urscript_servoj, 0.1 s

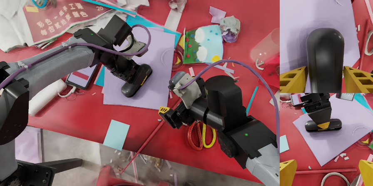R joints 36 90 58 -14 -16 -17, 313 -66 135, 37 61 -70, 86 -51 1, 90. L joints -27 125 91 -40 31 -9, 378 61 40, -3 -57 -82, -37 -76 53, 50. Camera 147 9 736, 25 4 -97, 21 -98 2
servoj([0.6298, 1.5772, 1.0102, -0.2477, -0.2775, -0.2972]) # right
rq_move(9) # right
servoj([-0.4711, 2.1903, 1.5900, -0.6953, 0.5424, -0.1617]) # left
rq_move(119) # left

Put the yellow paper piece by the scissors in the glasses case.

servoj([0.6298, 1.5772, 1.0102, -0.2497, -0.2775, -0.2986]) # right
servoj([-0.5483, 2.1706, 1.6538, -0.7740, 0.3191, -0.2092]) # left
rq_move(130) # left
